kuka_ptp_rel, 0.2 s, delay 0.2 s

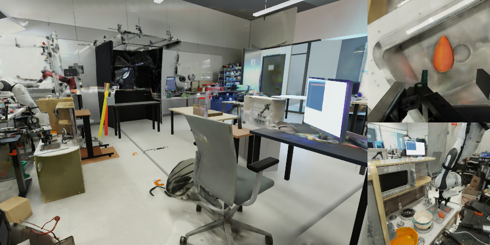R joints -12 56 -5 -106 7 162 2, 561 -179 34, -2 -2 -100, 39 92 -3, 65. Camera 920 -2489 691, 47 86 -22, 88 -48 0

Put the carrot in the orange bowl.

PTP_REL {A1 -0.87, A2 5.58, A3 0.72, A4 4.53, A5 -0.14, A6 1.86, A7 0.69}
GRIP(59.8)
